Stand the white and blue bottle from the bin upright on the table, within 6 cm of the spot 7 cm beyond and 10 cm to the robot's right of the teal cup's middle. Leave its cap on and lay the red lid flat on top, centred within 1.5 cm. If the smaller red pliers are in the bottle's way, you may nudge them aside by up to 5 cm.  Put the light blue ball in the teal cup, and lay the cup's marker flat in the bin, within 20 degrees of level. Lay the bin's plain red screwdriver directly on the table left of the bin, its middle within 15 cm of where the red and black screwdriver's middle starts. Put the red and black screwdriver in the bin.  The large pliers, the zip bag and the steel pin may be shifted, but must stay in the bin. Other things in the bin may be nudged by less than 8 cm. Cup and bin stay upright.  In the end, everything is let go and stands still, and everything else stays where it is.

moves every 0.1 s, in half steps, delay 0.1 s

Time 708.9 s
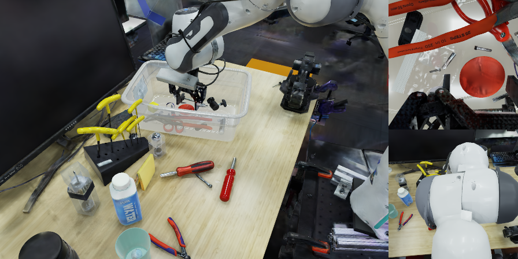C542 R495670472500600499411500546071e564540399

R501470504502506500500
R504474499
R505480495
R506488493
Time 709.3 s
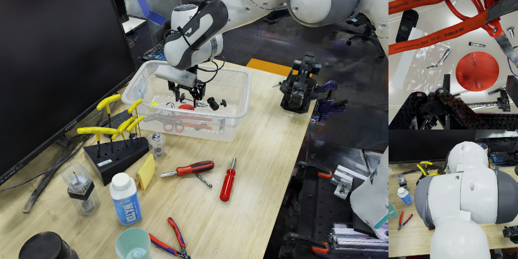C542 R494667473500600501412500548071e564540398

R506494493
R508500494
R507504496
R505504497
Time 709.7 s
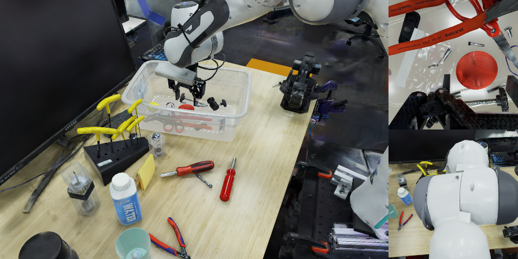C542 R495666472500600500413500549071e564539398

hold
hold
hold
R498498501
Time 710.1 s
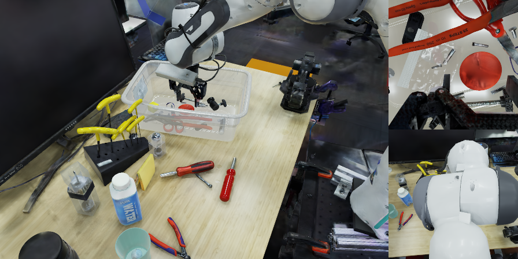C542 R495666472500600500413500549071e565538398

R498500501
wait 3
R498504501500488500500
R496506501500476500500
R496510501500456500500
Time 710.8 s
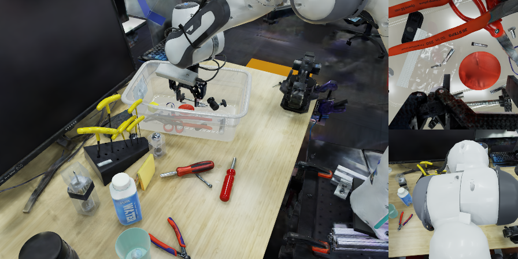C542 R495666472500600500411500546071e565538398

R493514503500438500500
R495518505500430500500
R496522509500426498500
R497522512500434498500
